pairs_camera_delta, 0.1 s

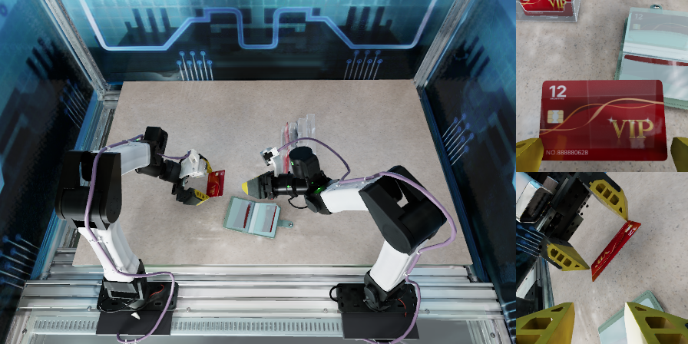R -26 37 935, -92 3 40, 39 -18 91, 32. L -149 34 988, 81 31 50, -2 86 -50, 84. Camera 933, -1 -51 -86

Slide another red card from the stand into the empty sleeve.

R: position x=+38 y=+39 z=+3 rotation rx=+18.8 ry=+5.6 rz=-16.4 grip=+7 | L: position x=+10 y=+10 z=-8 rotation rx=+0.5 ry=-3.8 rz=+8.1 grip=-7
